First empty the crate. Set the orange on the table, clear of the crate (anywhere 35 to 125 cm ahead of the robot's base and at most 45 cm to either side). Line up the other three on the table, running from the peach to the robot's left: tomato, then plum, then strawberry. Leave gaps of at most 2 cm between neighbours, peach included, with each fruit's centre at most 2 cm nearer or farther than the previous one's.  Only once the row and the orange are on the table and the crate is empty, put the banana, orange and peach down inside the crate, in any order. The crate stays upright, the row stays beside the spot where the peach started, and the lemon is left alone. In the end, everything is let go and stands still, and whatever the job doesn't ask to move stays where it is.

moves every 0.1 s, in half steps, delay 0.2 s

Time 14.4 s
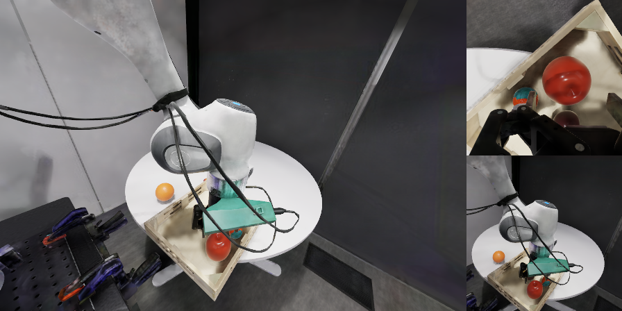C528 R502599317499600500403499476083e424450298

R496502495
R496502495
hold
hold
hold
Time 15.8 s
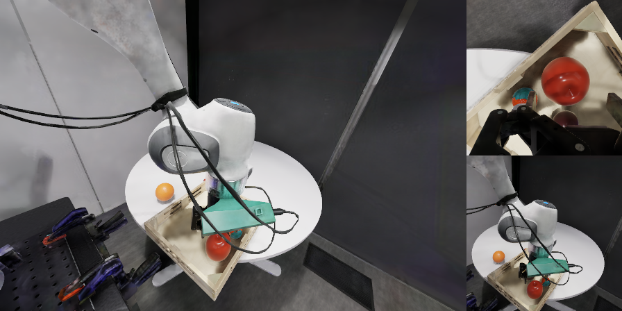C528 R502600316500600501403501476083e425450298

R512588503
R515572506
R518558507
R515542506498500501500
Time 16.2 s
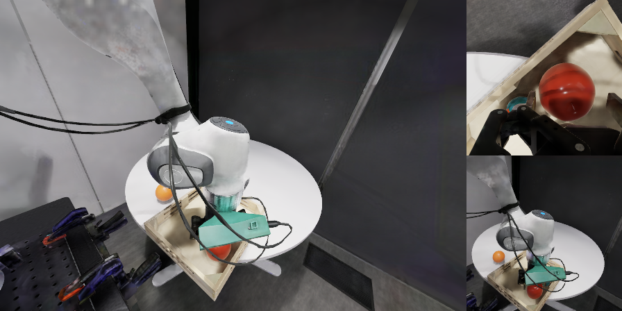C528 R501609315501600501403501476083e430454300

R509532505
R509524505
R510520507
R510520507
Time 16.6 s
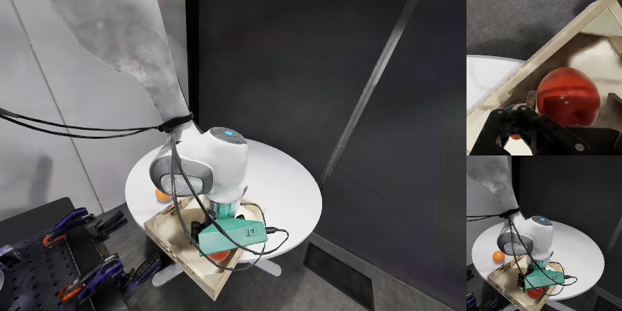C528 R500612315500600500403500476083e432456301

R510518507
R510518507
R510518507
R510518507
R511516504
R510510503
R506504501
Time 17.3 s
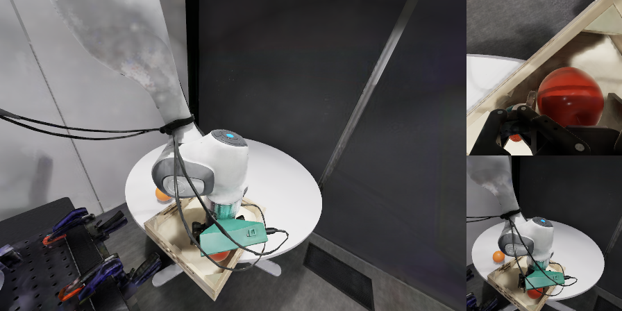C528 R501614315499600500403500476083e434457302

hold
R500496500
R498496501
R497496500
